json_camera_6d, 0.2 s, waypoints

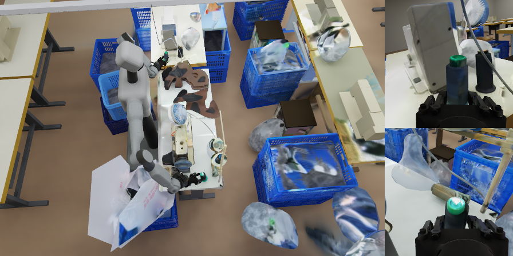R 82 377 2123, 69 -12 71, 60 64 -48, 43. L -251 -693 2636, 38 -68 63, 90 43 -8, 39. Camera 2148, -1 -45 -89
{"right": {"position": [0.082, 0.377, 2.123], "rotation": [0.399, -0.759, -0.515, 0.599, 0.641, -0.481], "gripper": 0.043}, "left": {"position": [-0.251, -0.693, 2.636], "rotation": [0.216, -0.595, -0.774, 0.899, 0.430, -0.080], "gripper": 0.039}}

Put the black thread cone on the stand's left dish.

{"right": {"position": [0.085, 0.371, 2.106], "rotation": [0.389, -0.755, -0.528, 0.591, 0.644, -0.485], "gripper": 0.000}, "left": {"position": [-0.258, -0.701, 2.652], "rotation": [0.211, -0.604, -0.769, 0.915, 0.398, -0.062], "gripper": 0.000}}
